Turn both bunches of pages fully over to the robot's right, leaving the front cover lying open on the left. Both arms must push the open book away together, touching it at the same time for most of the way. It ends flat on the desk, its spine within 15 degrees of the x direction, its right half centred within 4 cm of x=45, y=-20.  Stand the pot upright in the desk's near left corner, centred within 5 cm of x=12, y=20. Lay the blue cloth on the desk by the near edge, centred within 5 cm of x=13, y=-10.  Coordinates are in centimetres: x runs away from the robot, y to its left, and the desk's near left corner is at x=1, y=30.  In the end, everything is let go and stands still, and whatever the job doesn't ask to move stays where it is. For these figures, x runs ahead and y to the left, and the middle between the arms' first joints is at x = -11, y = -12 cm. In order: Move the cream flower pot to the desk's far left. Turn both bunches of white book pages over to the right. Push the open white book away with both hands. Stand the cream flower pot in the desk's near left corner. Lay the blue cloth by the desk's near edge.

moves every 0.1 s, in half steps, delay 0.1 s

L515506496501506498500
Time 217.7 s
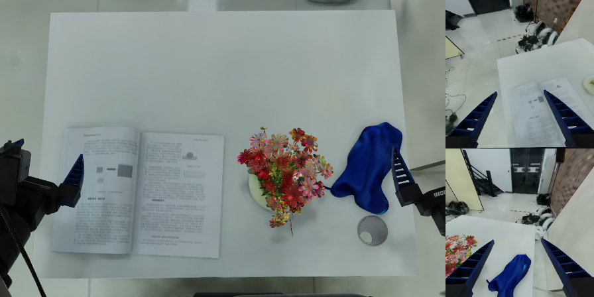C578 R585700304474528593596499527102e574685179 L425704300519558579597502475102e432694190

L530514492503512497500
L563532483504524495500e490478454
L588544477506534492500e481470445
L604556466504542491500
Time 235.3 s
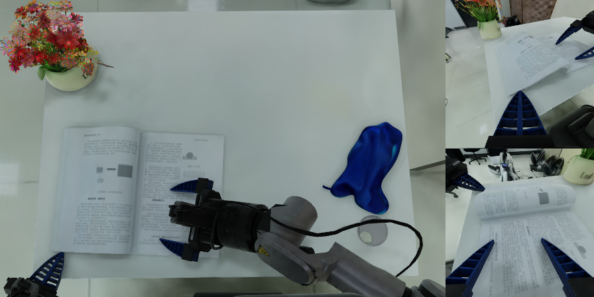C578 R470758277422561515519500598102e577694229 L415759256534545582592500462000e428680170

R504514495 L499500506
R504514495 L500500509
R506514496 L499500511
R507514494 L499500511
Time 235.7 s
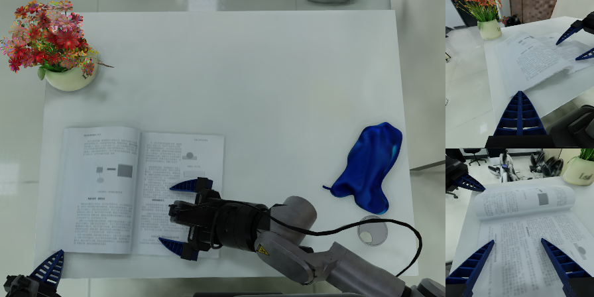C578 R469758278422560516519500598102e577694230 L415759256534546582592500462000e428680170

R507514494e507496510 L501500512
R508514493e506496511 L501498512
R508514493 L504498511
R509514491 L501488512
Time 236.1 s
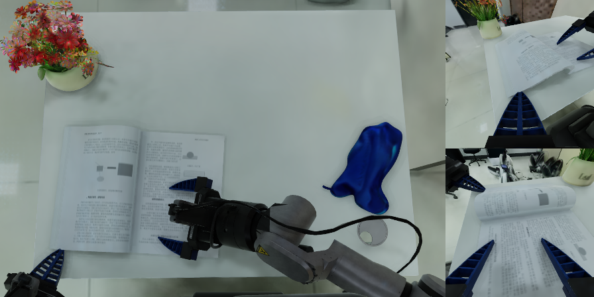C578 R469758278421560516520500598102e577693231 L415759258534546582592500462000e427680170

R509514491 L499478511
R509514491 L500462513
R509514491 L504454515
R509514491 L508452517
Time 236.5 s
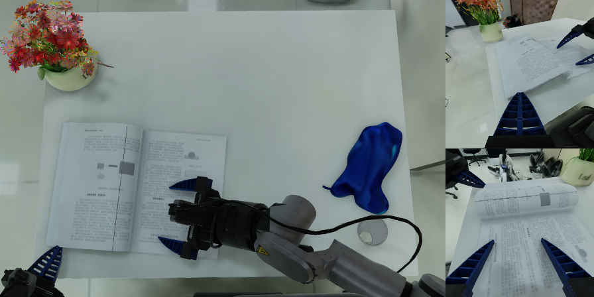C578 R469758278421560516520500598102e577693231 L415754260534546582592500462000e427678168

R509514491 L508458512
R509514491 L507474510
R509514491 L503492503
R509514491
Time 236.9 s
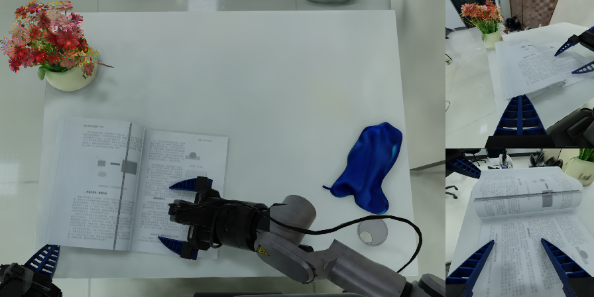C578 R469758278421560516520500598102e577693231 L416748262534546582592500462000e426675165

R509514491
R509514491
R509514491
R509514491
R509514491
R509514491
R509514491
R509514491
R509514491
R509514491
R521500488 L510488502500506500500
R534486485 L517474506500510500500
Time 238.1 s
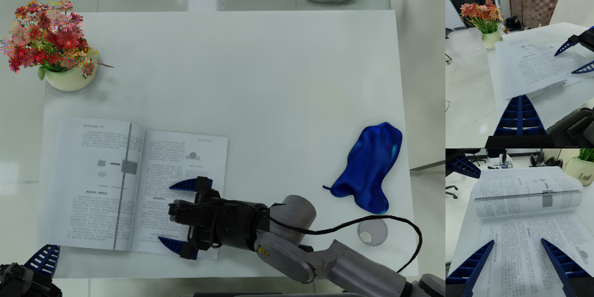C578 R470758278422560515519500598102e579693231 L417747262535546582592500461000e426674165

R568470476503494497500 L533454509500518500500
R590454471510490502500 L546440510500524500500
R613466460516486503500 L563438507500528500500
R620480450519482502500 L573442498500530500500
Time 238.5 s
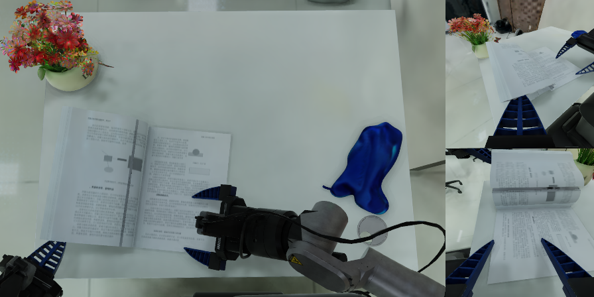C578 R485752272422561513513495599102e593687228 L424737264546546576586500449000e421669164

R621490443517482501500 L582452494500530500500
R616490450517482501500e593410490 L586460491500530500500e487486499
R585494464513488500500e559436487 L590474491500530500500e491498505
R555496477506494501500 L589484493500528500500
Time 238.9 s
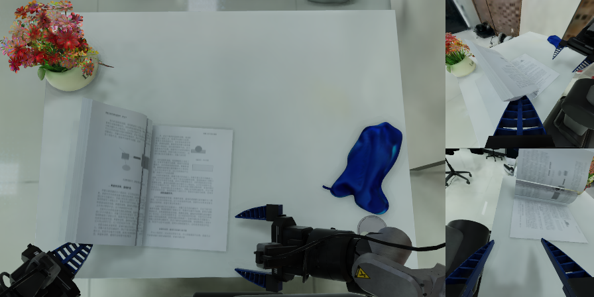C578 R509750262419558510500483598102e614672225 L441728263561546565573500431000e417664163

R521494488 L582494494501522498500
R506498501 L573502494501516498500
R497496503 L554506496500510500500
R497498503 L541504497500508500500
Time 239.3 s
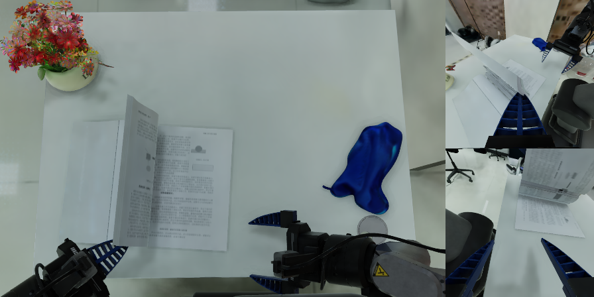C578 R514750259419558509498481598102e617667224 L457727262570545555562500421000e415665165

R497496503 L521504498
R497496503 L506502501
R497496501
hold
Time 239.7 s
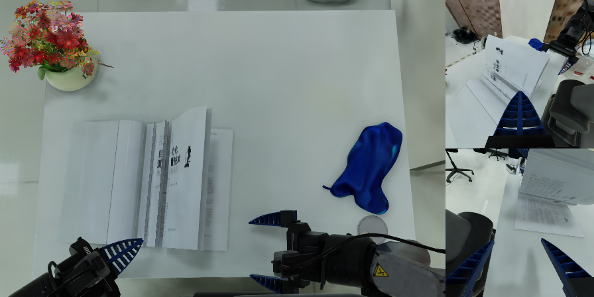C578 R514750259419558509498481598102e617667224 L461727262572545553560500420000e415666166

hold
hold
hold
hold
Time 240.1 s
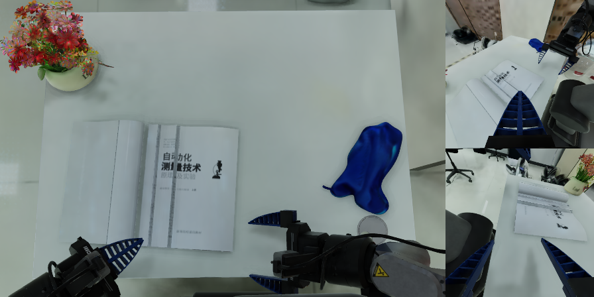C578 R513749259419557510498481598102e617667224 L461727262572545553560500420000e415665166

R497500503 L493506497495498506500
R492500503 L489512495490498513500
R481500507502498501500 L481518489477498527500
R474502508502496501500 L470526484467496538500
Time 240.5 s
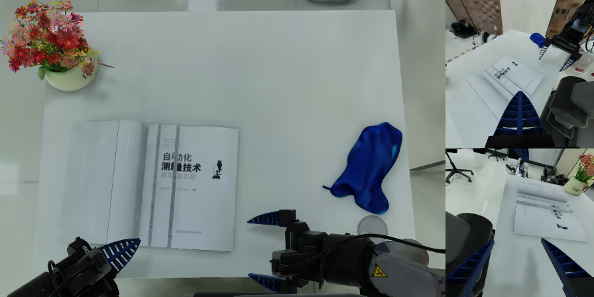C578 R512749260419557510498481598102e617668225 L459729261567554551562499421000e412663167

R466502513501494498500 L469526481466498546500
R458502516501494498500 L467528480462496549500
R449500520502494501500 L463528485461494552500
R445504519500494500500 L460524491461494550500
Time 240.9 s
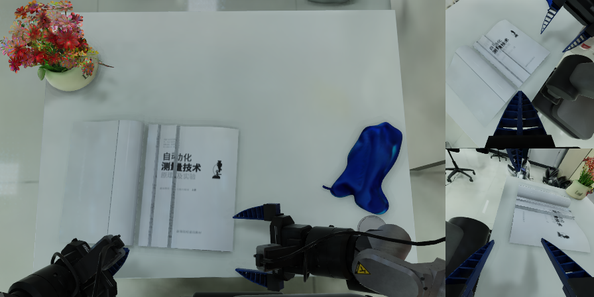C578 R505749263419557508495480598102e612672229 L451736256542585533566496425000e402660175

R450504519502494501500 L469522497464496545500
R454502519502494501500 L471526496464498545500
R469510514 L478532501473500536500e433480678
R476514513500496500500 L471538502480504530500e451458654
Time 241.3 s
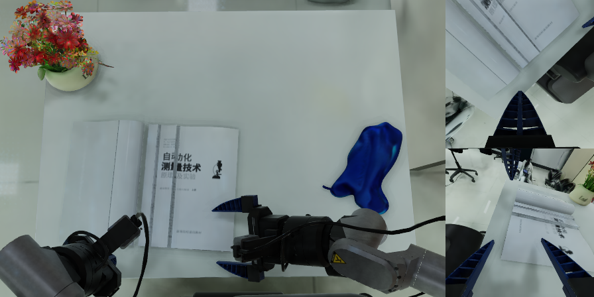C578 R495750266418557505491479597102e606678233 L444742253510599507571498430000e396671198

R490524508 L472552503489502515500
R498526510e483514499 L476564509
R501522507e487512494 L481558502
R500514504 L490544498e499496517
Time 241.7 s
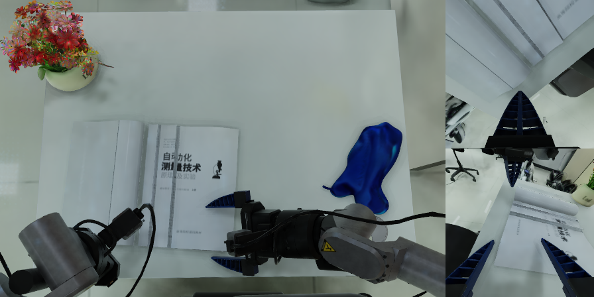C578 R493754268418557503489479597102e602680235 L439753255500600501571501429000e391667215

R502508510 L498522508e495490531
R502506519 L496506518
R502502521501504498500 L499500526500504500500
R500502515501508498500 L499500526500508500500
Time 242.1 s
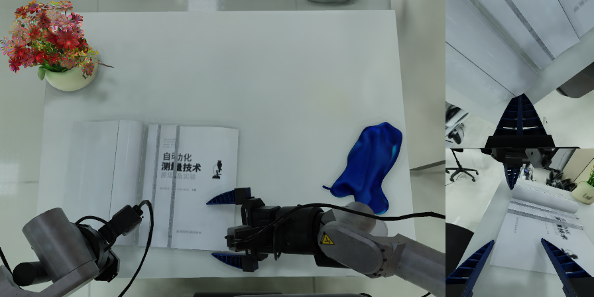C578 R493755270418557504490480597102e601681235 L438758257500600500571500429000e391666219

R500500515502510501500 L499500537500512500500e499488541
R499500517500514500500 L498500547500514500500e499486550
R501500522500518500500 L495498564502518501500
R501498522500520500500 L497498569503520499500
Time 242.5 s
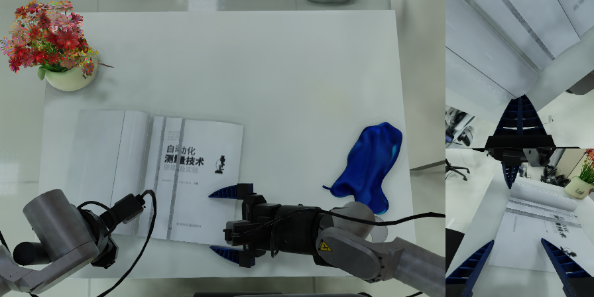C578 R493756274419558511499479598102e600682233 L437758264499600499564500423000e392665226

R503500523500520500500 L502498572503520499500
R501498522499520502500 L505498571501520498500
R503500523499520502500 L510498569501520498500e519494559
R503500521500520500500 L512498569503518499500e521492560
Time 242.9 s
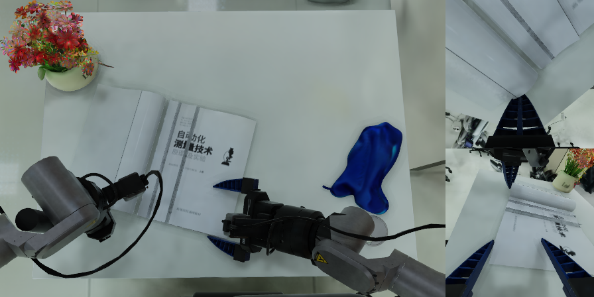C578 R494756279422557523513479597102e598685226 L436758278500600500551500414000e395665235

R505500522500522500500 L514498570502520501500
R508500521497522501500 L517498569500520500500
R508500521497522501500 L521498569501520498500
R507500523500520500500 L522498567501520498500
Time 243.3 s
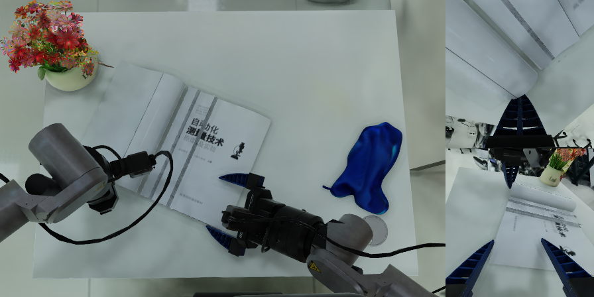C578 R495756284426558535528479594102e593689217 L438758292499600500538500408000e400665246

R511500520499524502500 L525498564501520498500e534492551
R513500519499528502500 L528498564502520496500e536490552
R510502516497522501500 L528498559502518496500
R507500514497514501500 L527498552502516496500
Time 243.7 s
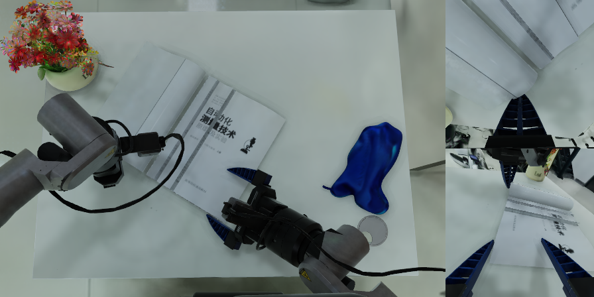C578 R497756289433557547543478588102e586692207 L442758305500600500524500403000e407665255

R506500516500506500500 L525500538502512496500
R504500511 L520500529502508496500
R501500507 L516500514499506497500
R501502503 L511498505e505492509
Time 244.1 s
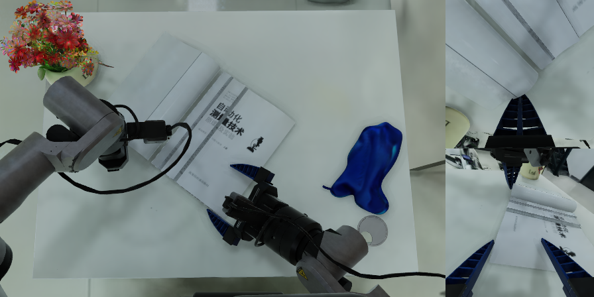C578 R498755291435557550547479586102e584692205 L445758312501600501517500401000e412665260

L509500500
L506500501
L504500500
L504500500
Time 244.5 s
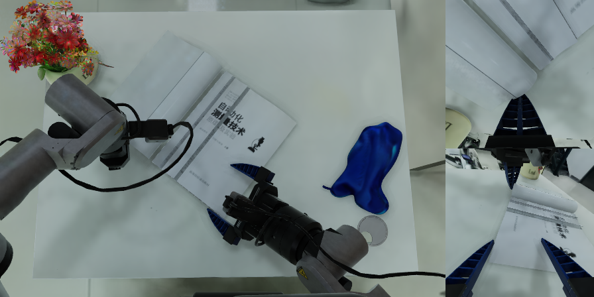C578 R498755291435557550547479586102e584692206 L446758312502600500516500401000e412664261

L504500500
L504500500
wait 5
R507500494 L497500503
R511500490 L494500504
R511500496 L498500514501504498500
R505500504 L504498524501506498500
R516498514 L516498527
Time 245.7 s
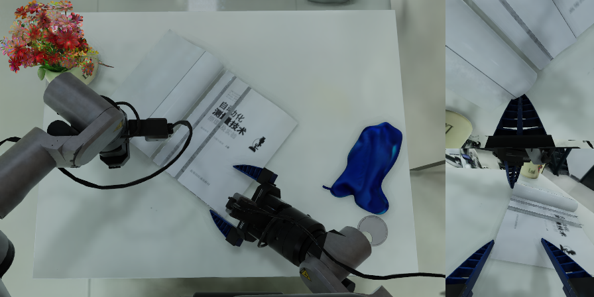C578 R500756291435557549547479586102e585692206 L446758313503600500514499401000e413664261

R528500521 L522498523502500496500
R545500532 L529498513503492495500
R559500538 L530498507503484495500
R566502543 L531500503501482494500e506498507
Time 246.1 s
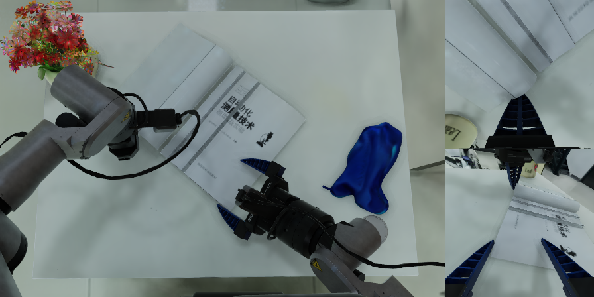C578 R505755294434557549547481586103e591690210 L452758317507600502518500402000e417665264

R563502544 L530502503501482494500e506498505
R559502545 L525502507502484496500
R558500546 L527502508503484495500
R557500548 L528500511503482495500
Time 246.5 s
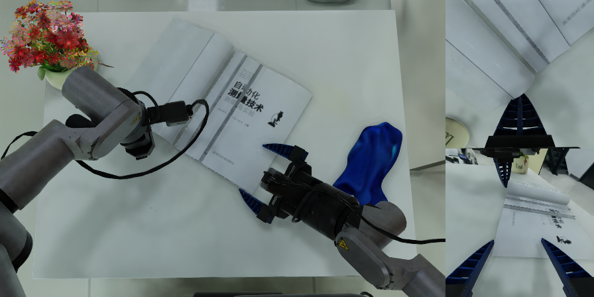C578 R517755303434557549547481586103e600684220 L460758318512599504531500405000e419665264

R556502550 L527500508503482495500
R555502554 L529502509503482493500
R554500556e517470550 L525502512503482495500
R551500556e501490527 L527502513504482495500
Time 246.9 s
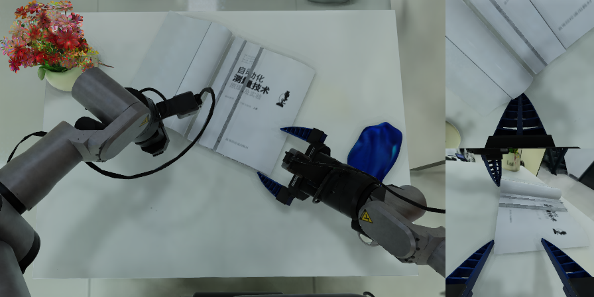C578 R527756312434557549547480586103e607677232 L467758320517598508544500410000e421667265

R548500557 L526502514505482494500
R549498562 L526502514504484495500
R548498564 L524504515503482499500
R543498559 L519502515500484500500
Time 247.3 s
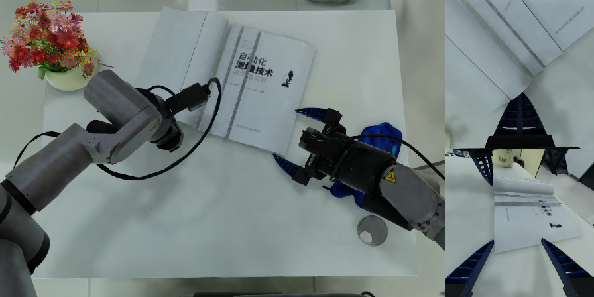C578 R535756322434558548545480587103e605677236 L474758323520597514556500417000e423669265

R537498554 L517500516500486500500
R526498543 L509500515501490503500
R522498534 L506500511501494503500
R513498519 L497500505
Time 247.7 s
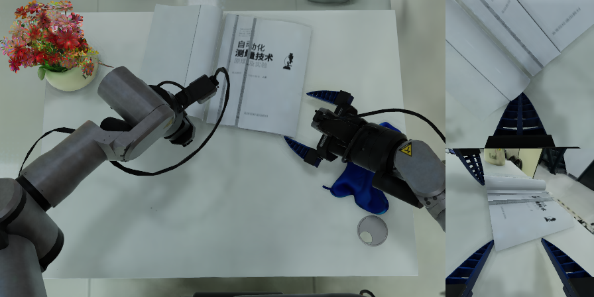C578 R541756331434558549546480586103e601678240 L478758326519597516563500423000e428670266

R508498510 L493502501
R504498506 L490502502
R504498506 L491502500
R503498503 L491502500
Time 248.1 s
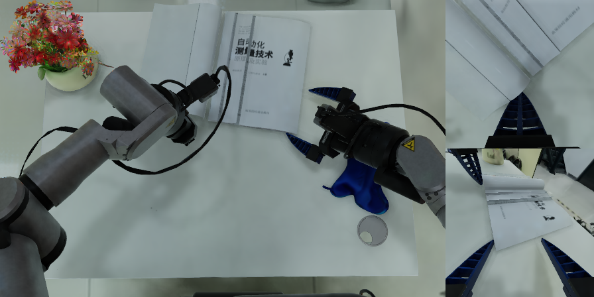C578 R542756333434558549546479586103e601679242 L479758327519597516564500423000e428670267

L491502500
L493502501
L493500501
L496500500
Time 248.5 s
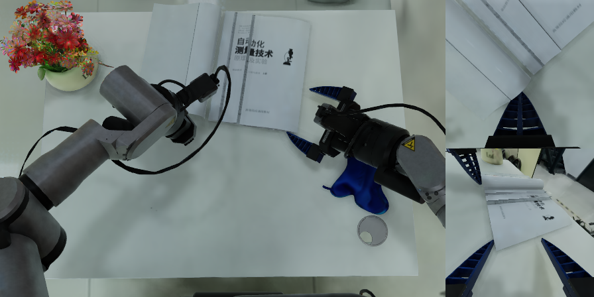C578 R542756333435557549547479586103e601678242 L478758327519597516564500423000e428670267

hold
hold
hold
R502488490 L499492493
R504476482 L496484485
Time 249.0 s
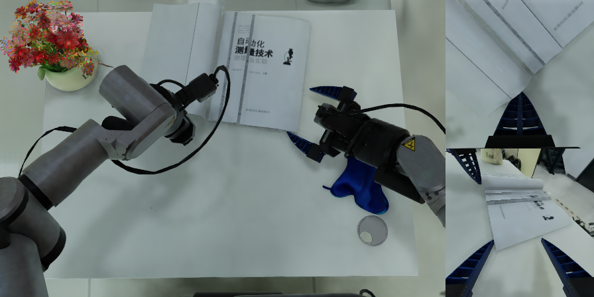C578 R542755333435557550547479586103e602678241 L478757326518597516564500423000e427670266

R516466465498514504500 L476470476504496495540
R527460455498528510500 L461460469508492493540
R538464447497538516500 L433466483521486483540
R540472452495544520500 L418472496534482474540
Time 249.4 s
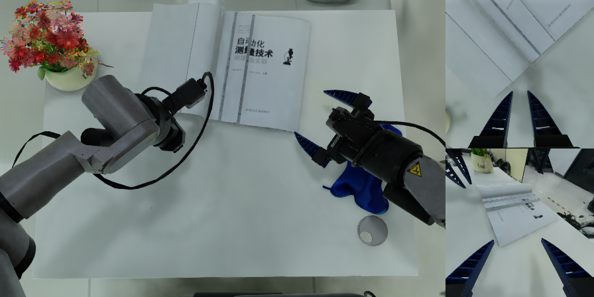C578 R548746329441553561562482576103e611671234 L473751323522595523567502425037e416668260

R524490463496526509500 L437492493520486485540
R526490462495530506500e531434528 L442492493519486482540
R539474463498546514500 L428476504532482473527
R539484448492550516500 L392482496534476474512e440492382
